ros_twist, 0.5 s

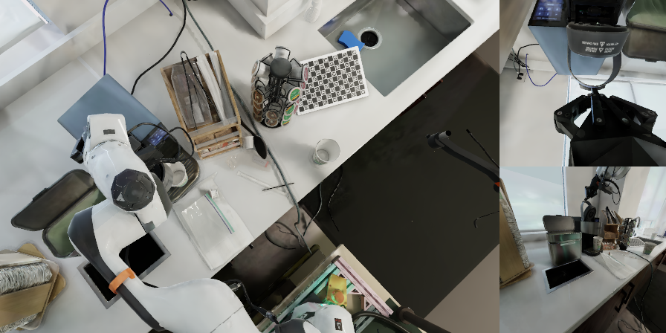R 824 80 456, 77 9 -63, -12 99 0, 0. Camera 395 -52 1188, 14 -13 -98, -66 -75 1

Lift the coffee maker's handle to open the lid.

twist: {linear: {x: -0.006, y: -0.001, z: 0.002}, angular: {x: 0.00, y: 0.00, z: 0.00}}
gripper: {position: 0.000}
